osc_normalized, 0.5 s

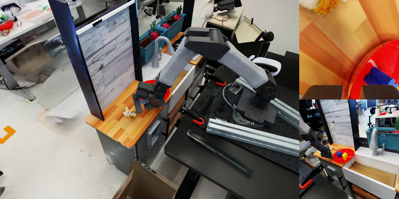R 411 86 125, 37 -32 -87, 67 -56 49, 1. Camera 90 680 880, 37 -57 -74, -84 -54 0

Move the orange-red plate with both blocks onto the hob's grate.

[-0.042, -0.235, 0.250, -0.001, -0.007, 0.001, 1.00]
